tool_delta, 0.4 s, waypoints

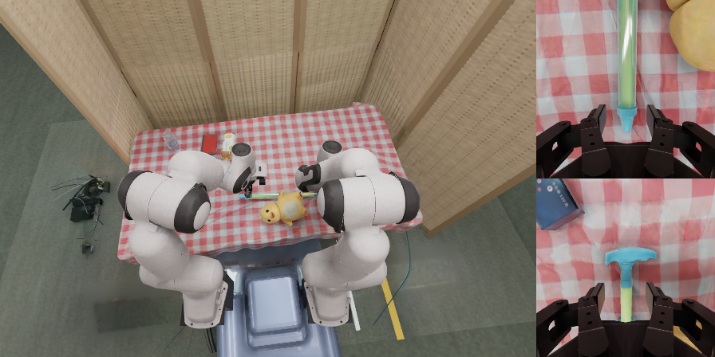R 206 1164 578, 0 100 0, 2 0 -100, 45. L -113 1161 571, 0 100 0, 2 0 -100, 45. Camera 1245, -2 88 48, 100 2 0

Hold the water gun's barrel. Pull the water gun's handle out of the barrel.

R501501499500500500501 L503499503500500500499
